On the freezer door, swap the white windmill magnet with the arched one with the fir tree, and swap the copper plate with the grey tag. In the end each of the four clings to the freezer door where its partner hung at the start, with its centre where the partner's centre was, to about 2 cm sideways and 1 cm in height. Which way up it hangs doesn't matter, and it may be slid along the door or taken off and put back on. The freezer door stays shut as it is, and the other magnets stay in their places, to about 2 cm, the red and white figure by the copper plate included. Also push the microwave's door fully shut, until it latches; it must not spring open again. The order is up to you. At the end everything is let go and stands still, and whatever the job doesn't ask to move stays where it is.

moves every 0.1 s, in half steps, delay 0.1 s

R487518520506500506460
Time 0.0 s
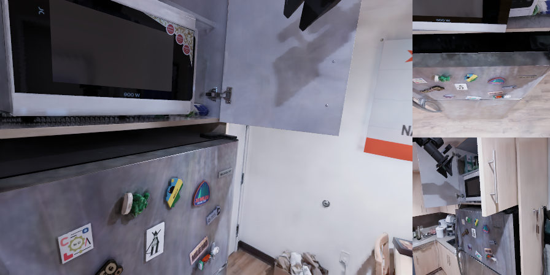C510 R540463357443568547563500577074

R474536540513500513460
R463556557517500518460
R473560545511498512462
R466552552513498516483
R453548560517496518500
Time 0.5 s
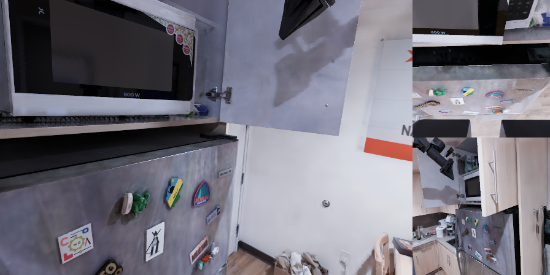C510 R536468363438559552564500576001

R448564568517496518500
R461562551511496512500
R460556553514496514500
R455546557517496518500
R449552567519496522500
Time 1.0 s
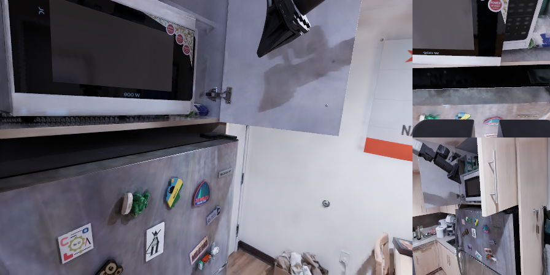C510 R528475374432546557564500577000

R461552551513496513500
R463550550514496514500
R456540552517496518500
R449546562518496519500
R465550546513496513500
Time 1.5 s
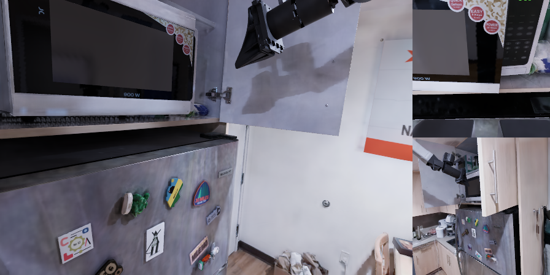C510 R518480385427530561564499577000

R462542547514498514500
R455526554518498519500
R446524560519498522500
R456520552515498517500
R460504546515498517500
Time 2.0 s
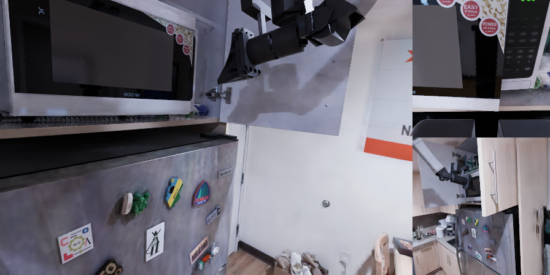C510 R510488395424519562563499577000

R464494541515498517500
R463498538513498516500
R471512529507498512500
R478522522503498507500
R482524517501498506500
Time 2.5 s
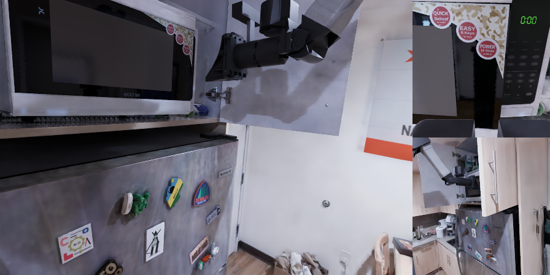C510 R503486402423504563563497577000

R485526516
R486528514499498504500
R485530512
R485532512498498503500
R490534508
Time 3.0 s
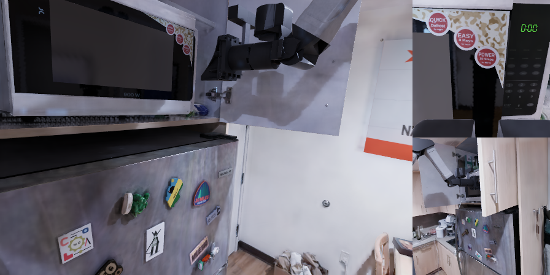C510 R500485405423499563563496577000

R493534503
R497534501493498500500
R497534501493498500500
R497534501492498497500
R498534499492498497500
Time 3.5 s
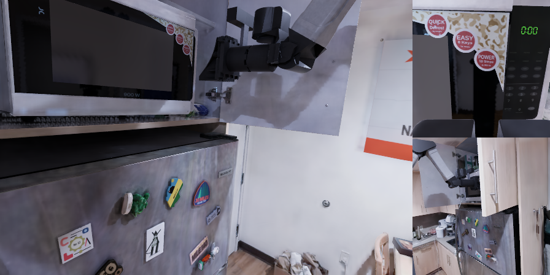C510 R498485406423497563563497577000

R501522498495500497500
R503512499
R502506501
R502506501
R502504501
R503506499
R502506501
R502504501
R502504501
R502506501
R502504501
R502504501
R486504514
R470502528
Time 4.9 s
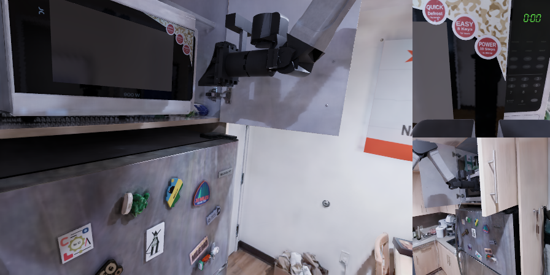C510 R498488406422499563563498578000

R457500539
R454500541
R453504539
R452506536
R452510536
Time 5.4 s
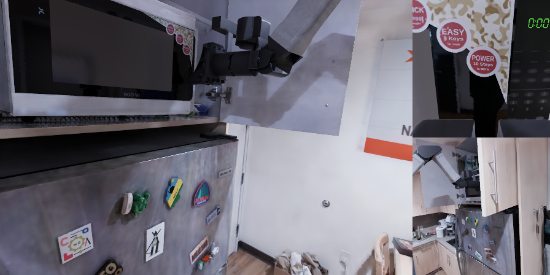C510 R490487415422497563563498578000

R454510534
R467512521
R473512516
R475512512
R473510516
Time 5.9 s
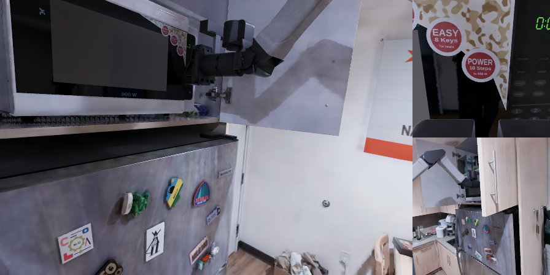C510 R483487422422498563563498578000

R472510517
R478510512
R482510510
R484512506
R483512508
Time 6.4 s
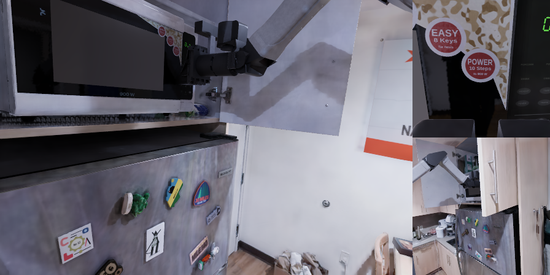C510 R480487424422499562562498578000

R483512508
R484512506
R484512506
R487512506
R485512505
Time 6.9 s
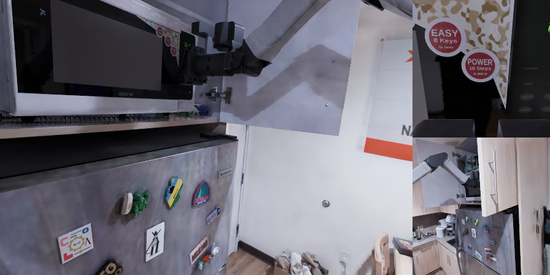C510 R478487426422499562562498578000

R487512506
R487512506
R485512505
R487512506
R487512506
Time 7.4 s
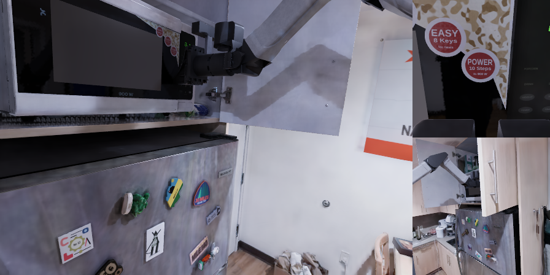C510 R478487426421499561561498579000

R487512506
R487512506
R487512506
R487512506
R487512506
R487512506
R487512506
R487512506
R510514485495504497500
R532514466494504494500
R553518449492504490500
R566504436492504490500
R565456438501504498500
R560424441508502503500
R559424443510502507500
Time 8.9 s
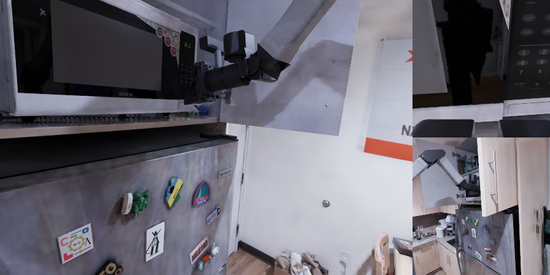C510 R489501415422517561562501579000

R557440442511502505500
R559462440508502503500
R557480442507502500500
R555486443507502500500
R552484446507502500500
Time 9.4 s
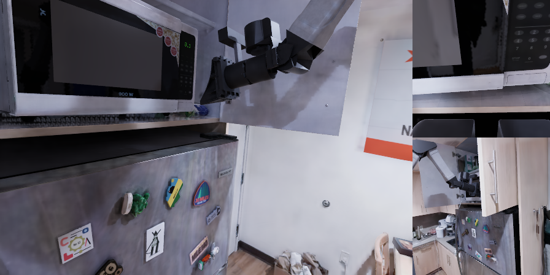C510 R501502402423523560562502579000

R549488448509502501500
R545492450509502501500
R541498453511502502500
R536508457510502499500
R532514459510502499500
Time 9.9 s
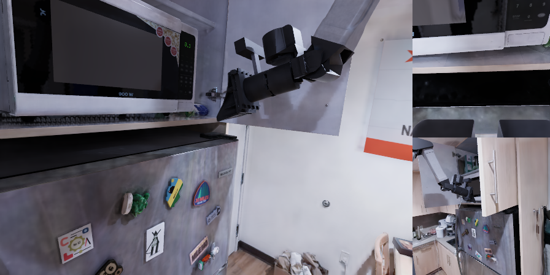C510 R512512391425531559562503578000

R527514463512500500500
R520526466512500500500
R516540465508498498500
R513558466505498496500
R515568467504500493500
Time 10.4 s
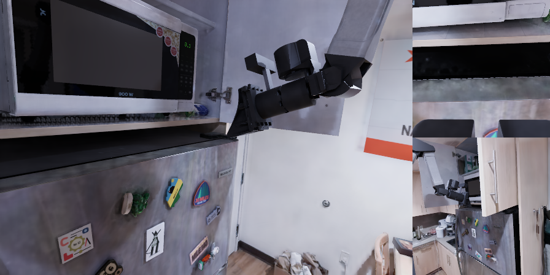C510 R519522384427535558563502578000

R513568470504500493500
R510564473506500494500
R507562478505500496500
R504562483507500497500
R501562484507498497500
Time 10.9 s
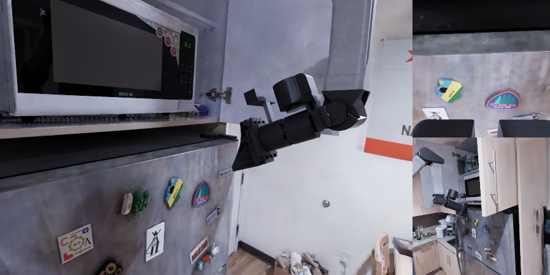C510 R523541378430544556563502578000

R494560491507498497500
R486552500508498498500
R480542508512498500500
R480522508512498503500
R484518506511498502500
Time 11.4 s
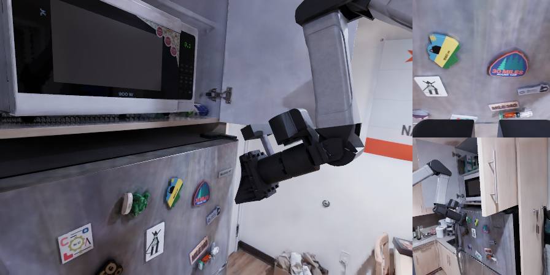C510 R525559375433551553563502578000

R484514506511498502500
R483514508511498502500
R486512507509498501500
R487508506509498501500
R487502506509498501500
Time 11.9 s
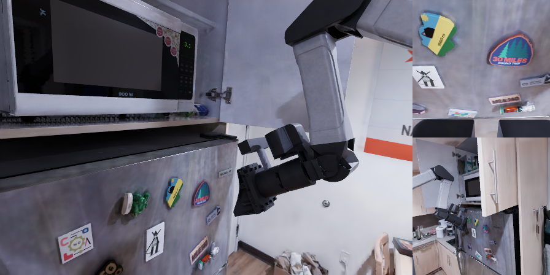C510 R525566375433553553563502578000

R488502504509498501500
R489504502510498499500
R489504502510498499500
R489504502510498499500
R489496502509498501500
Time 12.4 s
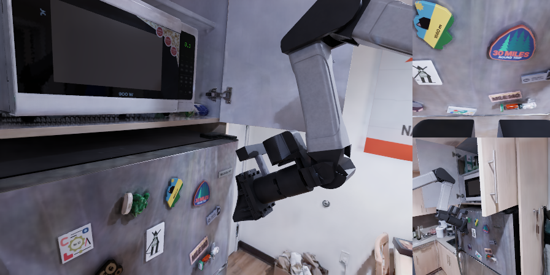C510 R524569375434554552563502577000

R488490504509498501500
R488486504511498502500
R488486504511498502500
R488486504511498502500
R488486504511498502500
R489486502509498501500
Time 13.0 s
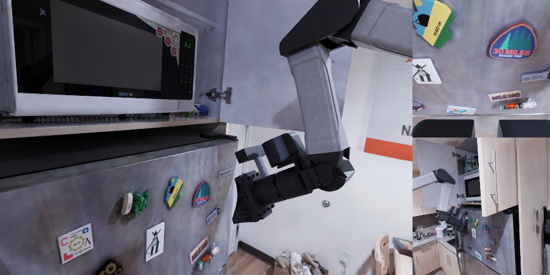C510 R524570375434554553563501578000

R493490503506498502500
R498494503
R501496503
hold
hold
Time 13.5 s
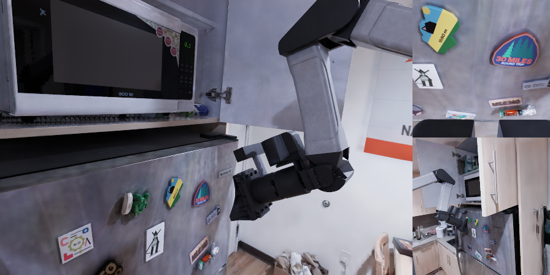C510 R523568375433551554562499578000

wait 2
R476514496502502504540
R449528493504502508540
R430538490507502512540
R419540485507502514540
R421536489506504516523
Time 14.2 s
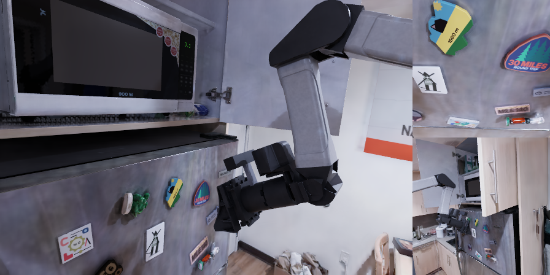C510 R515573374431547555561497579053

R424532495508506517511
R424532495508508517500
R425532494506508516500
R431532493505506515500
R453524495502506511500
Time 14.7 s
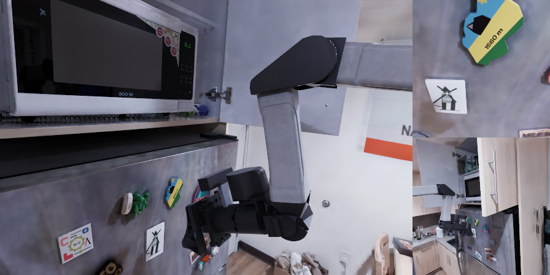C510 R499581373427536558561496579070

R463524497499506509500
R471524497498506506500
R468526494498504506500
R472526488
R478528486496502502500
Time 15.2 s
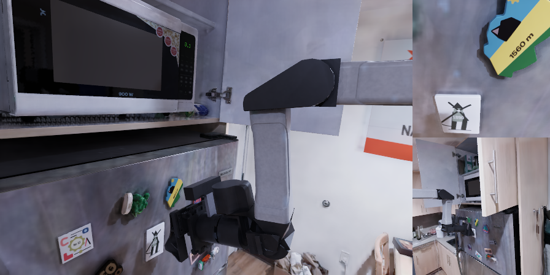C510 R490583373426528561562496578070

R486528488494502501500
R488530490494504498500
R491530489494502498500
R488530490494502498500
R489530488492502497500
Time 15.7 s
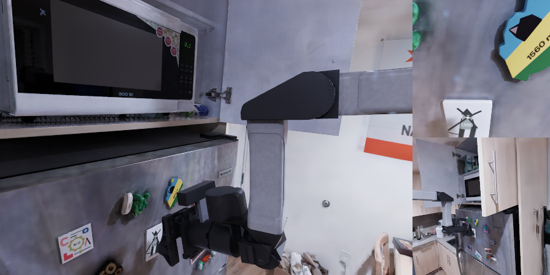C510 R486585373425524562563497578070

R496530488491502496500
R500528488492502494500
R503526488492500494500
R505524489492500494500
R503524488492500494500
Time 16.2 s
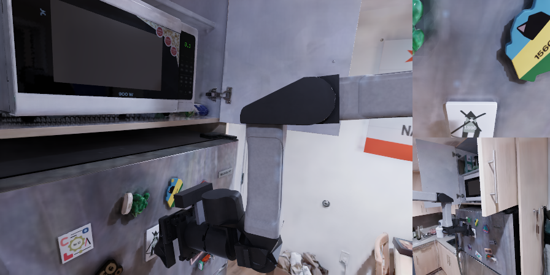C510 R485585373425523562563497577070

R503524488492500494500
R502522489493500496500
R503516492495500497500
R502508497
hold
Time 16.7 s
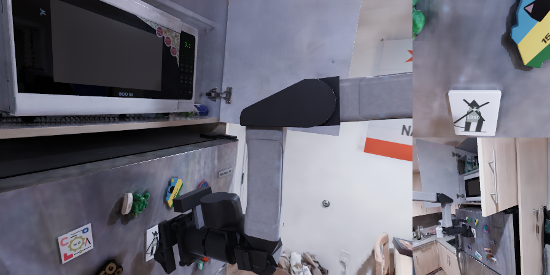C510 R485588371426527561563498578070

R499496502
R499496502
R499496502
R499496502
R499496502
R499496502
R499496502
R499496502
R499496502
R485492509
R475488512
R471486515501500503500
R475490512
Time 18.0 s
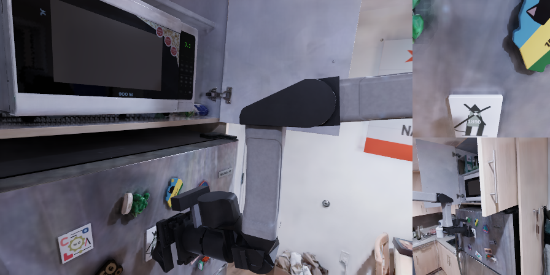C510 R483588372426526561563498577070

R482496510
R482496510499500497500
R486498507
R486498507
R486498507
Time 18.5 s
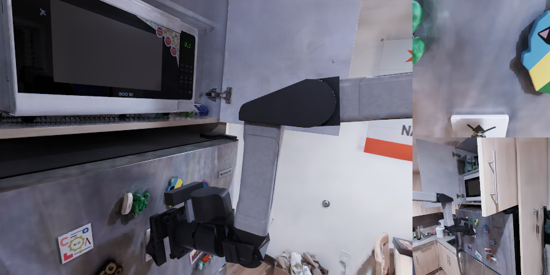C510 R480586374425525562563499577070

R487498506
R488500507
R489500505
R492500504
R496500502
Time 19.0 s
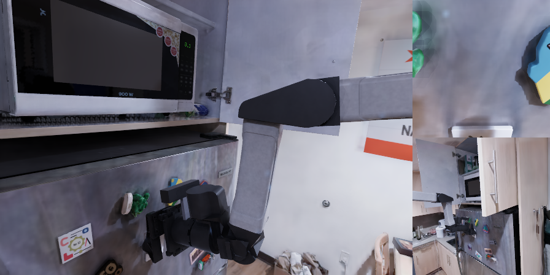C510 R478585375425525562563499577070

hold
hold
hold
R497500501501500498471
R497500501500500500471
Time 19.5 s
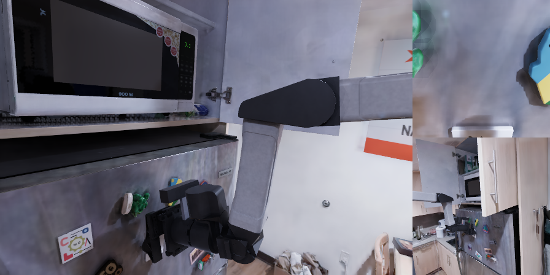C510 R478586375426526562563499577063

R496498502500500500485
R498498503500500500493
R498498503500500500493
R498498503500500500493
R503498507
R508500513
R516500523
R522500529
R535502545
R549502561
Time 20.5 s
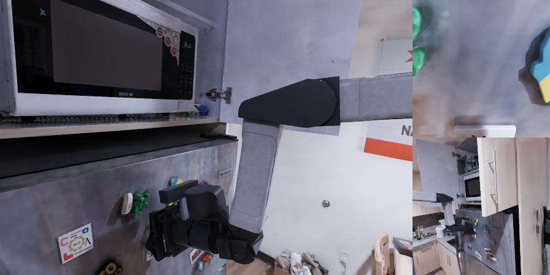C510 R478586375425526561563499578050

R561502574
R568498583504504501490
R560494573507506500490
R549490561509506501490
R541488551509504501490
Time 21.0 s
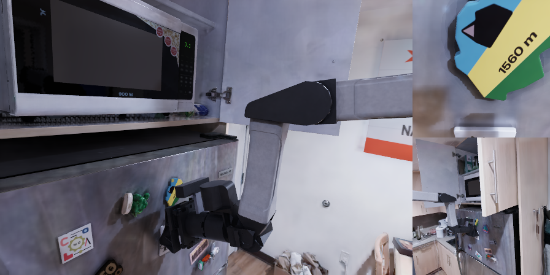C510 R484588383424529558561501579049

R537486546508504503490
R539486547509504504490
R540486548509506504490
R537486546509506504490
R533484541509506504490
